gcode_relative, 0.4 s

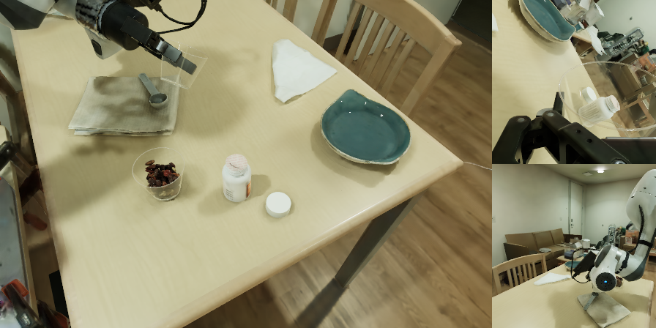R 517 83 149, 50 -83 -26, -44 -50 75, 83. Camera 351 -418 506, 32 53 -78, 87 -50 1

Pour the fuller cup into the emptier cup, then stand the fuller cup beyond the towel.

G91 G1 X23.1 Y28.6 Z-9.7 A7.1 B-7.6 C-1.5 S82.7
